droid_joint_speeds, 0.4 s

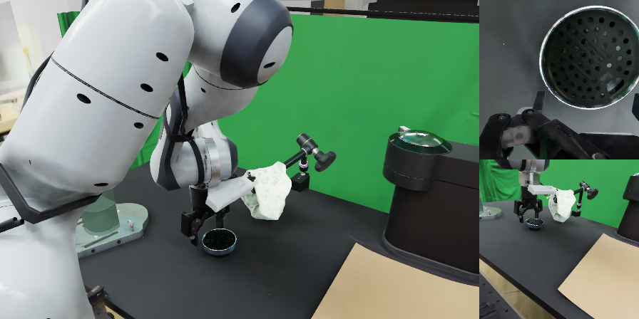R joints -24 37 40 -131 -52 149 -29, 468 182 26, 1 -3 -100, -100 5 -1, 83. Camera -87 -360 635, 71 55 -44, 62 -79 0

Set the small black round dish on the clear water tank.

[-0.10, -0.03, 0.01, -0.05, -0.01, 0.02, -0.06, 0.00]
